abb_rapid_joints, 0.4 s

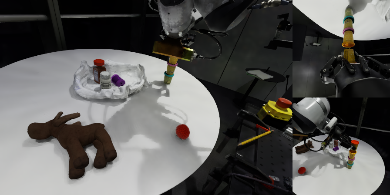R joints 17 18 -15 -129 -83 126 141, 568 -148 206, 27 -82 -50, 95 31 -1, 43. Camera 287 464 351, 45 -69 -57, -78 -61 13
MoveAbsJ [17.3,18.4,-14.9,-128.8,-82.5,126.1,141.1], vmax, fine, tool0;
g_MoveTo 42.8;

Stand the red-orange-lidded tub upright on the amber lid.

MoveAbsJ [17.1,20.0,-14.8,-128.6,-83.1,126.6,142.7], vmax, fine, tool0;
g_MoveTo 2.9;
